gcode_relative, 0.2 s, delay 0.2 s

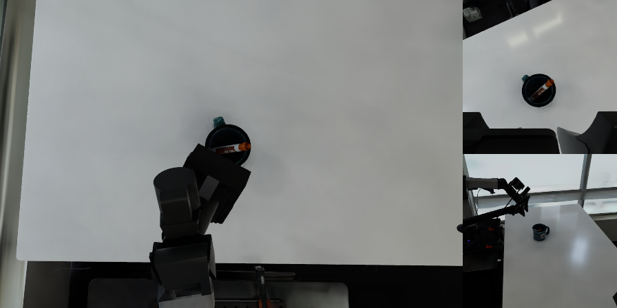R 391 9 206, 63 -27 -73, -49 -87 -10, 56. Camera 325 -28 915, 17 -1 -98, -3 -100 1

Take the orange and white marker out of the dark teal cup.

G91 G1 X20.0 Y3.8 Z-14.0 A2.4 B1.3 C-11.3 S42.0
